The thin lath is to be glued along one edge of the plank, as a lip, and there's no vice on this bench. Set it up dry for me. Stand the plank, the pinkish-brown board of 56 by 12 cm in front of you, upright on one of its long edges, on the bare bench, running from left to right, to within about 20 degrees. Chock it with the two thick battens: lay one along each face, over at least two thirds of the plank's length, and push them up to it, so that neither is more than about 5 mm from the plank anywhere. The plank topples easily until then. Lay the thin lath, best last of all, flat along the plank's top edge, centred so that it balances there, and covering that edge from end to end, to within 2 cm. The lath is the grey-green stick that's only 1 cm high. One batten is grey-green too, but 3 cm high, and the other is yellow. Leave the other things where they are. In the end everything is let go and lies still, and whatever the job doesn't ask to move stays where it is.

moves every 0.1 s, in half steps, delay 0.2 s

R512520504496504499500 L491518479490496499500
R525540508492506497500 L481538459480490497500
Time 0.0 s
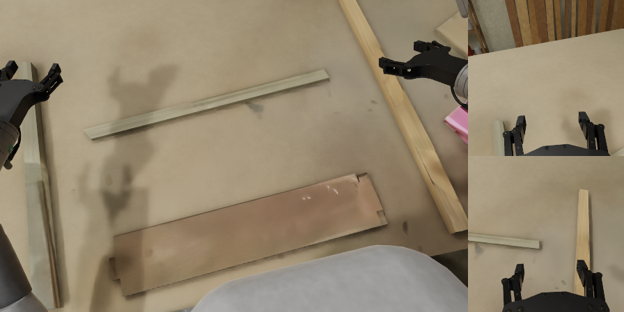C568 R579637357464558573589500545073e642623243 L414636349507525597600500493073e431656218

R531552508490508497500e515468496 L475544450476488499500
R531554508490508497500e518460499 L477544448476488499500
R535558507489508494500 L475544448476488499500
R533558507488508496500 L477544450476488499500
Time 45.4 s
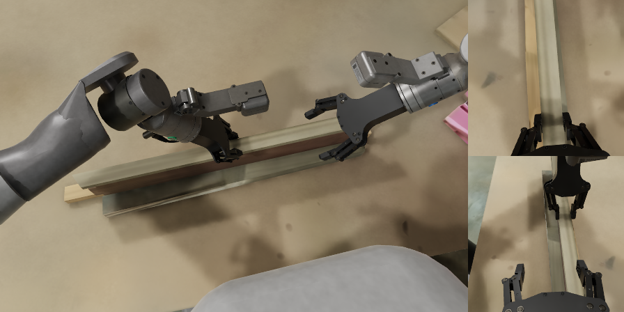C568 R537640315422561483477499597072e641603267 L505658318552584512523500403031e412592258

L498502498500500500508
hold
hold
hold
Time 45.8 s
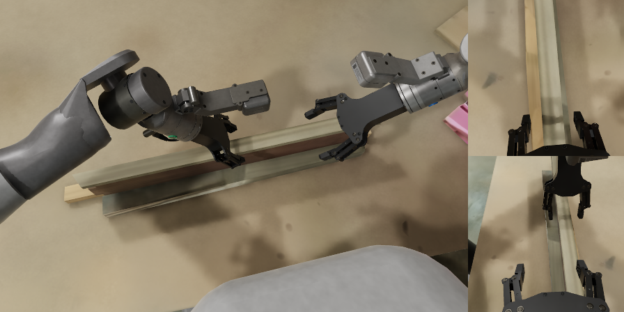C568 R537640315422561483477499597072e641603267 L505657319552585512523500403060e412591258

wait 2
L490474499
L480448497
L469434516502498500513
L466436528502500500513
L458442543502498500508
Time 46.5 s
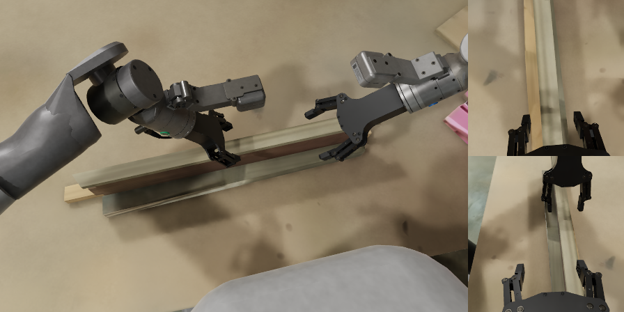C568 R537640315422561483477499597072e641603267 L502650318552585511522499403064e411588256

L455444548
L453446550
L455446548
L474468531
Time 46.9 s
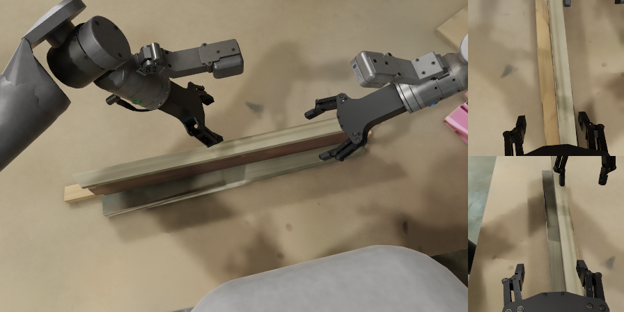C568 R537640315422561483477499597072e641603267 L494641325552585511523499403072e411583255

L492488513
hold
hold
hold
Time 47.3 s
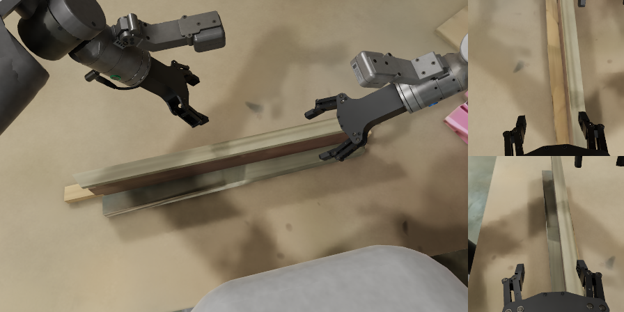C568 R537640315422561483477499597072e641603267 L489636330552585512524499403072e412580255

hold
hold
hold
hold
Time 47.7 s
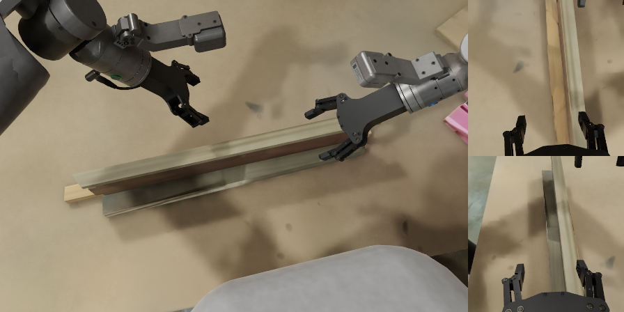C568 R537640315422561483477499597072e641603267 L490636330552585512523499403072e412580255

hold
hold
hold
hold
